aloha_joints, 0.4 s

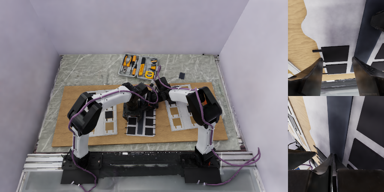R joints 28 114 63 -10 -40 41, 292 -7 32, 3 74 -67, -2 -67 -74, 0. L joints -45 113 81 -58 0 -41, 223 49 41, 1 -2 -100, -6 -100 2, 52. Camera -164 10 964, 50 -2 -86, -1 -100 2
[-0.778, 1.964, 1.410, -1.006, 0.006, -0.720, 0.58, 0.492, 1.990, 1.101, -0.177, -0.696, 0.711, 0.00]

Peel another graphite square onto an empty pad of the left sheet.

[-0.777, 2.003, 1.403, -1.009, 0.005, -0.728, 0.59, 0.490, 1.998, 1.102, -0.194, -0.666, 0.700, 0.00]
